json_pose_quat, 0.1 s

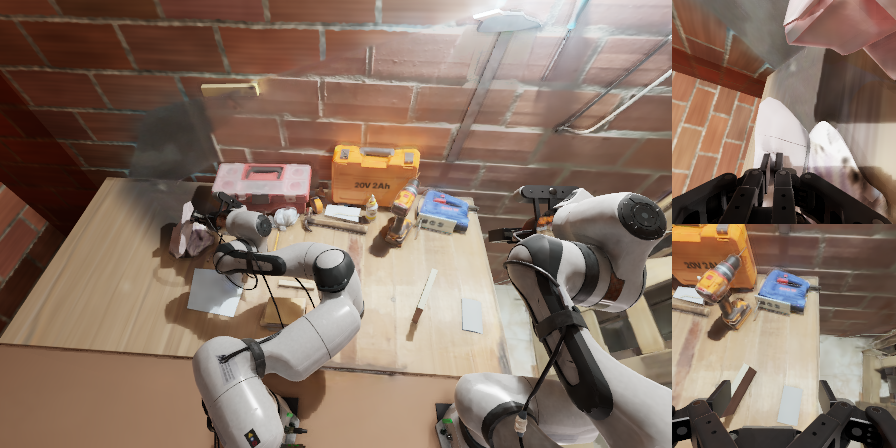R 354 -331 387, 51 3 -86, 2 -100 -2, 89. L 616 628 108, 35 87 -36, 22 -45 -87, 9. Camera -129 69 1047, 62 3 -79, 4 -100 -1
{"right": {"position": [0.354, -0.331, 0.387], "rotation": [0.013, -0.964, -0.005, -0.265], "gripper": 0.089}, "left": {"position": [0.616, 0.628, 0.108], "rotation": [0.526, -0.824, 0.001, -0.212], "gripper": 0.009}}

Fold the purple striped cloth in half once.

{"left": {"position": [0.616, 0.624, 0.101], "rotation": [0.524, -0.827, -0.009, -0.202], "gripper": 0.000}}
